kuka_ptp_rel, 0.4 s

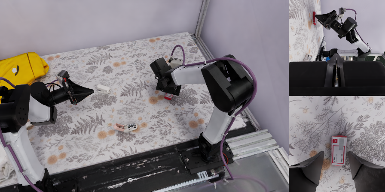R joints 19 95 48 -17 32 45, 342 -260 37, 54 -38 -75, -57 -82 1, 57. L joints -6 118 42 79 69 -96, 340 99 145, 25 -97 -1, 3 0 100, 0. Camera -194 5 795, 56 -15 -81, -25 -97 0

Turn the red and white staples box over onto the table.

R: PTP_REL {A1 -0.35, A2 1.28, A3 -0.63, A4 1.90, A5 -0.12, A6 0.16}
R: GRIP(57.7)
